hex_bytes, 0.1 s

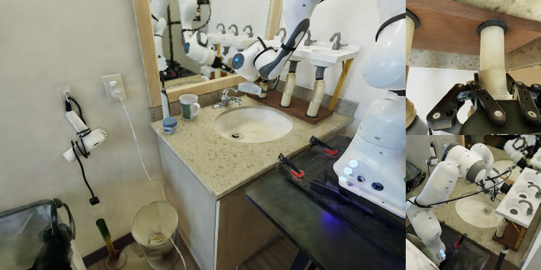R 351 369 1114, 59 48 65, -75 3 66, 50. Camera 489, -1 55 84, 100 1 0

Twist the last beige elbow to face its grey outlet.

8007FF8007517F87A9E50
